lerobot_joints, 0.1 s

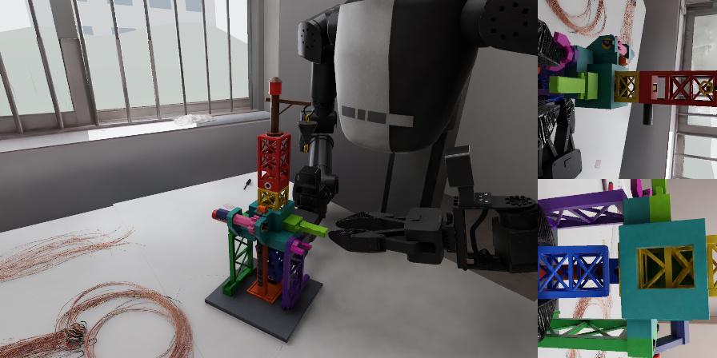R joints 17 -18 40 -92 -2 -21 -19, 365 4 69, 92 38 -12, 38 -92 -1, 44. L joints 5 80 -43 -115 45 -25 -21, 321 130 189, 36 -90 -24, -93 -38 1, 36. Camera 712 435 479, -57 -73 -38, -79 61 1
{"right_j1.pos": 16.5, "right_j2.pos": -18.0, "right_j3.pos": 40.2, "right_j4.pos": -91.7, "right_j5.pos": -1.8, "right_j6.pos": -20.7, "right_j7.pos": -19.0, "right_grip.pos": 47, "left_j1.pos": 5.0, "left_j2.pos": 79.8, "left_j3.pos": -42.7, "left_j4.pos": -115.2, "left_j5.pos": 45.2, "left_j6.pos": -25.1, "left_j7.pos": -21.5, "left_grip.pos": 39}

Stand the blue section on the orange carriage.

{"right_j1.pos": 14.3, "right_j2.pos": -17.6, "right_j3.pos": 41.6, "right_j4.pos": -87.8, "right_j5.pos": -1.8, "right_j6.pos": -24.0, "right_j7.pos": -20.1, "right_grip.pos": 43, "left_j1.pos": 5.0, "left_j2.pos": 79.8, "left_j3.pos": -42.7, "left_j4.pos": -115.2, "left_j5.pos": 45.2, "left_j6.pos": -25.1, "left_j7.pos": -21.5, "left_grip.pos": 39}
